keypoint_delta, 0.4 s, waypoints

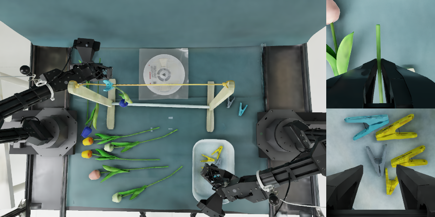R 178 896 -159, 3 100 6, -89 0 47, 37. L -292 889 253, 2 92 39, 100 2 -10, 2. Camera 975, -3 99 10, 100 3 0

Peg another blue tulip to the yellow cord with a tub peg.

R496568479528490549510492543 L500500500496500501505500500
